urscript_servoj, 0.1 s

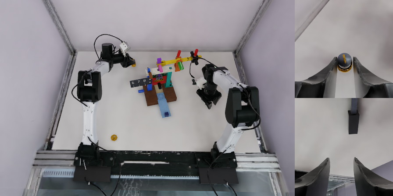R joints 5 105 74 -61 6 -29, 294 -312 73, -2 -10 -99, 57 -82 7, 38. L joints -4 144 108 5 54 23, 603 140 83, 46 -84 -29, -87 -48 2, 22. Camera -185 27 990, 49 1 -87, 1 -100 -1
servoj([0.0872, 1.8402, 1.2851, -1.0607, 0.0989, -0.5094]) # right
rq_move(145) # right
servoj([-0.0697, 2.5054, 1.8917, 0.0834, 0.9426, 0.4096]) # left
rq_move(189) # left

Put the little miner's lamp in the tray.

servoj([0.1512, 1.7301, 1.1846, -0.9635, 0.1757, -0.4194]) # right
rq_move(119) # right
servoj([-0.0220, 2.4312, 1.8155, 0.0318, 1.0034, 0.4930]) # left
rq_move(255) # left
